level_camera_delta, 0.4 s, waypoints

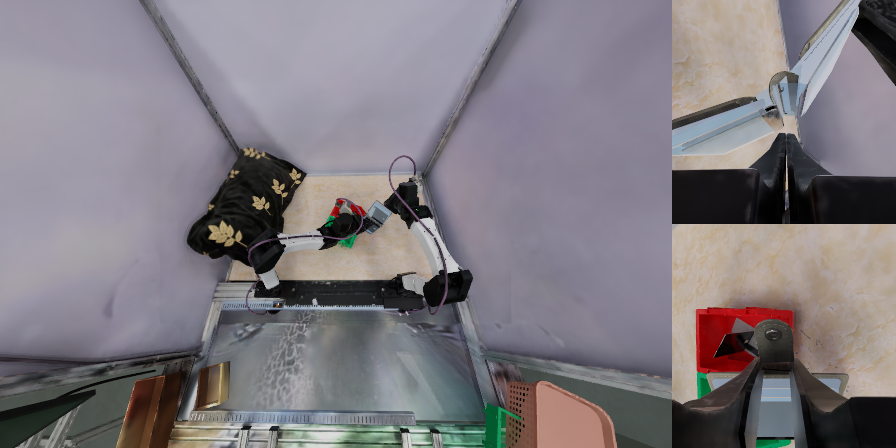R 217 724 512, -3 62 79, 80 49 -35, 20. L 132 774 434, 72 29 63, 48 -86 -16, 0. Camera 972, -3 87 49, 100 4 0

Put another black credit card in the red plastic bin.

R500501499499500501480 L503498501505503497511
